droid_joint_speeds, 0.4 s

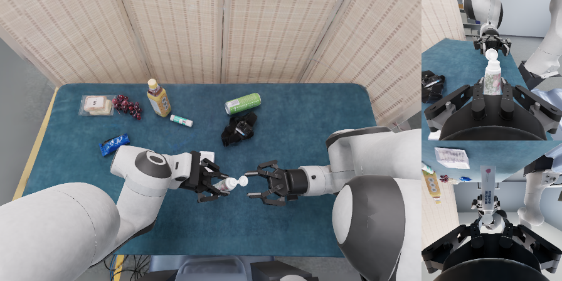R joints 15 21 -37 -148 73 69 -35, 337 -131 195, 0 100 8, -100 0 0, 49. L joints -6 4 -14 -148 -80 123 95, 351 -55 150, -16 -84 -53, -99 13 9, 38. Camera 206 -14 858, 39 -1 -92, -8 -100 -2

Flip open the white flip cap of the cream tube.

[-0.01, 0.01, -0.01, 0.01, -0.01, -0.01, 0.00, 0.42, 0.00, 0.00, 0.00, 0.00, 0.00, 0.00, 0.00, 1.00]
